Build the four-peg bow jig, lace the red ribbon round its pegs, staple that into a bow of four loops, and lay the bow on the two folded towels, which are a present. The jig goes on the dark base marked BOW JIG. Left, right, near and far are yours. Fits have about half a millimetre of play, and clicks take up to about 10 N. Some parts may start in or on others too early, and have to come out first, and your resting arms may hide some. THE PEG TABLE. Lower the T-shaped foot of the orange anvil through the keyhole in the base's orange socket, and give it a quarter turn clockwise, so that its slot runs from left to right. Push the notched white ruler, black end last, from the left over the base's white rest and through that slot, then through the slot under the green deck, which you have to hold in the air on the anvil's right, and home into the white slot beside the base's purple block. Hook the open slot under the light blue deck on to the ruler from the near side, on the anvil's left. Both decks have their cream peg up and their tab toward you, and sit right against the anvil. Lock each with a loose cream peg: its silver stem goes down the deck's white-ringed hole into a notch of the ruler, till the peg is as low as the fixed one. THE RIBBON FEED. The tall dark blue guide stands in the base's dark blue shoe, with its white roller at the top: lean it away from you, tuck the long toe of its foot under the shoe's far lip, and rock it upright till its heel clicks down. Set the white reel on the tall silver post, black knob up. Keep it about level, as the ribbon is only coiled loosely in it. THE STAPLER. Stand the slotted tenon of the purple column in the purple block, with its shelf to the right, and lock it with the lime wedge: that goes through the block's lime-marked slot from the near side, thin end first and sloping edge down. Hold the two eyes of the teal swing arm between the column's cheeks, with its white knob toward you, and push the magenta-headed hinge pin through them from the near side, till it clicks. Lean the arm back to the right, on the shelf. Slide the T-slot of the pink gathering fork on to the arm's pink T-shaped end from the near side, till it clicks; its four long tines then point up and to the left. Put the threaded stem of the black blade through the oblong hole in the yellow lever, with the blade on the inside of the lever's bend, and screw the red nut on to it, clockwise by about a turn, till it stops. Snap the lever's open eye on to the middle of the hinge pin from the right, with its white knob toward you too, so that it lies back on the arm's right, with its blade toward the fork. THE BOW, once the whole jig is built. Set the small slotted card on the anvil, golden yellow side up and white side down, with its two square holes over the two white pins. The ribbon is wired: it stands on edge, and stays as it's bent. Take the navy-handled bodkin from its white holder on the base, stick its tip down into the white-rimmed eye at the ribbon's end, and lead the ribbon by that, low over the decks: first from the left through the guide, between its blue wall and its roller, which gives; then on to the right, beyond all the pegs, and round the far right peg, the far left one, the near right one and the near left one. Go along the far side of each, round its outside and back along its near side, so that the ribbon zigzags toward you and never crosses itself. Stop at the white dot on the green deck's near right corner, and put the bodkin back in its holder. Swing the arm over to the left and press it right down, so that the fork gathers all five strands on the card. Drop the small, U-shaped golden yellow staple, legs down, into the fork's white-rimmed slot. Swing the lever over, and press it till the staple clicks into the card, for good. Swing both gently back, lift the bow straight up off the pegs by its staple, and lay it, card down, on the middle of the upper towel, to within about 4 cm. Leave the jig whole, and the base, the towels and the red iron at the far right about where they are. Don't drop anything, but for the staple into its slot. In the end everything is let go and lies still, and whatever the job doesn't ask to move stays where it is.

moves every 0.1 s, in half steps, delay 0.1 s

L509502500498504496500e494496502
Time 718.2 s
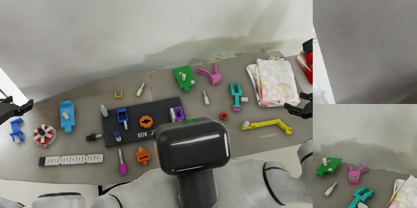C561 R609680356454555569583500556062e611662274 L395684358513559579599502483062e422659265

L532506504493512488500e483484512
L559506505487522480500e468468522
L574498500482530473500e458452529
L576486489478532468500e452438534
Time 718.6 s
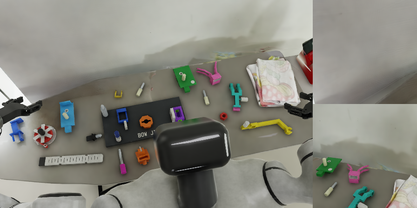C561 R609680356454555569583500556062e611662274 L404686358529563572595488472062e419654268

L567468478478528468500e454432535
L551454471480522469500e462430532
L536450471482516473500e468434527
L521452478487512480500e476444521
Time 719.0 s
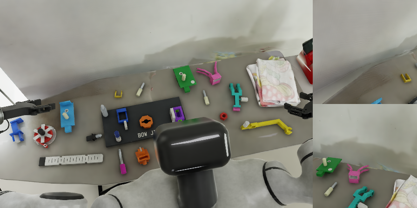C561 R609680356454555569583500556062e611662274 L418681353556563554583461460062e411642274

L510464487493506490500e486464513
L502482495e495486504
L501496497
hold
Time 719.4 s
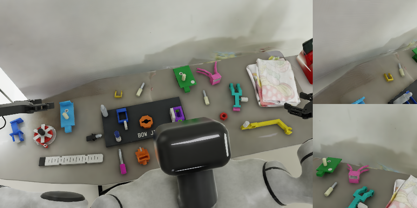C561 R609680356454555569583500556062e611662274 L420675350562561549578454459062e408636277

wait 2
L504502500499500498500e500498504
L518502505494502496500e502498510
L534504509491504493500e504498520
L553502516487506490500e507498527
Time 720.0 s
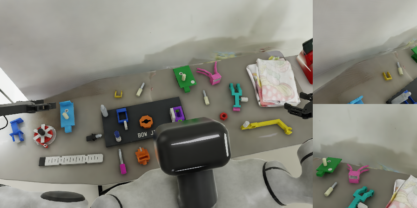C561 R609680356454555569583500556062e611662274 L422676351563562547577451460062e408636278

L568506516480508489500e511496535
L582502519477508488500e514494542
L592502517473508488500e518494547
L602506510467510490500e521492554
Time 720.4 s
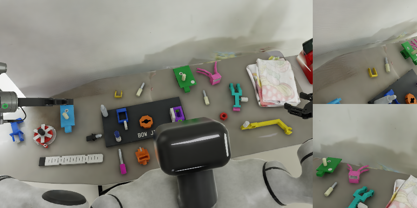C561 R609680356454555569583500556062e611662274 L436677353570563534571439466062e410635285

L607506506464512492500e525488559
L611504500463512494500e529484562
L612506491459510500500e533484560
L608508482457510506500e537482560
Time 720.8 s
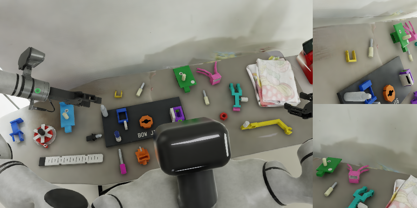C561 R609680356454555569583500556062e611662274 L458680353574566510567428482062e416632296

L603508475456510510500e542478560
L593510468456508515500e544474557
L584510463459506520500e547474554
L572512460461502526500e549474548
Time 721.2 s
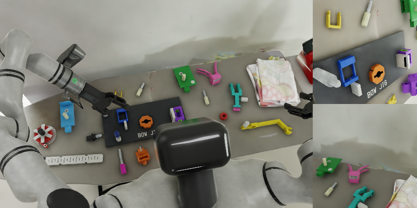C561 R609680356454555569583500556062e611662274 L477683346567572483573432504062e424628308

L560514457463502531500e552472545
L547514458467502534500e553470542
L537512460472500536500e553468538
L525512463477496536500e550470530
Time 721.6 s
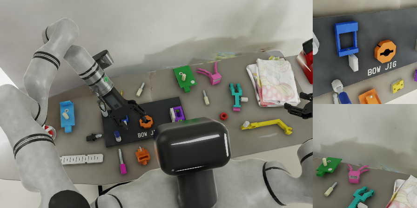C561 R609680356454555569583500556062e611662274 L487686337549579463587455520062e434622317

L516512467481496537500e548472525
L510510472485496535500e547474523
L506508478488496532500e543478518
L501506482492494527500e536480513
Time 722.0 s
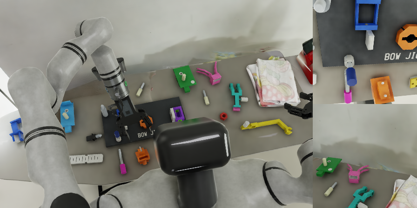C561 R609680356454555569583500556062e611662274 L489689330531583454594480528062e442617322

L498504486495496524500e528484510
L499502492496498517500e523488508
L500502496498498510500e515494504
Le505498502
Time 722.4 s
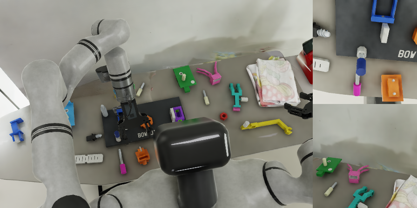C561 R609680356454555569583500556062e611662274 L489690327518585451595499533062e448614324

hold
hold
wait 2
L502528495500502500491
L506556489500502500491
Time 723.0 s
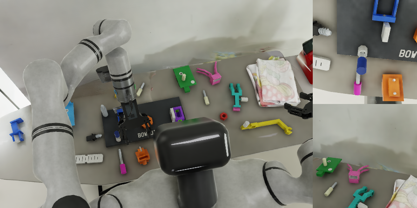C561 R609680356454555569583500556062e611662274 L489690327517585450594500533062e449614324

L504556485500502500493
L504548485
L503542488
L503536488
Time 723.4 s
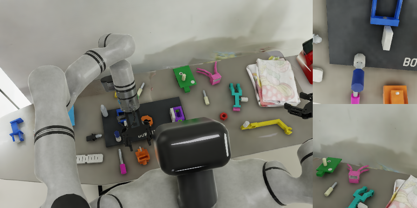C561 R609680356454555569583500556062e611662274 L490701325517585451595500532053e449619323

L503528488
L503524488
L502520488
L499512494
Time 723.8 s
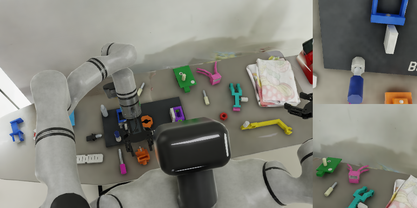C561 R609680356454555569583500556062e611662274 L491706322517585451595500532053e448623323

L499510494
L499512494
L501514493
L501514493
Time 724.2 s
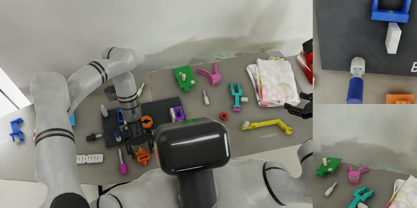C561 R609680356454555569583500556062e611662274 L491708321517585451595500532053e448624322

L501512493
L498506496
hold
L497502499500500500460
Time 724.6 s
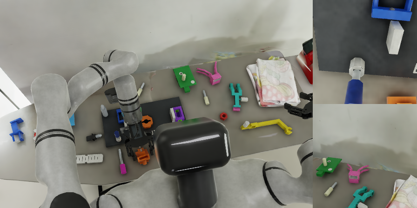C561 R609680356454555569583500556062e611662274 L492710320517585451595500532053e447625322

L497502499500500500460
L498502501500500500460
L498500501500500500462
L498500501500500500462
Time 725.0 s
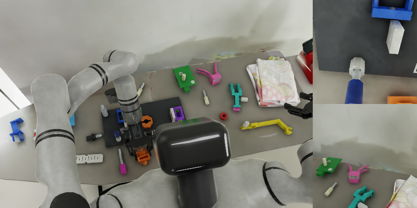C561 R609680356454555569583500556062e611662274 L492710320517585451595500532039e447625322

L498500501500500500462
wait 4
L501472502
L499444503503500501490
L505442522517502504490
L504456540530504509490
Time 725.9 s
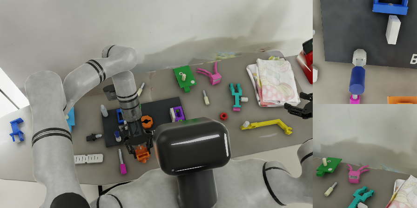C561 R609680356454555569583500556062e611662274 L491704321516587452595500531039e445621322

L506470550536504508490
L506478550536504508490
L504484549536504508490
L505486548536506508490
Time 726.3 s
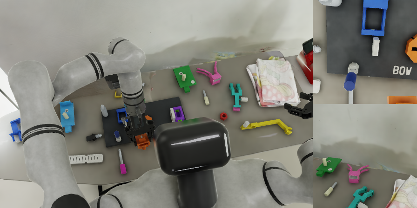C561 R609680356454555569583500556062e611662274 L492699330508596475596499529039e443611322

L504488549537504510490
L507490547537504510490
L507492545536506508490
L507494545534508509490
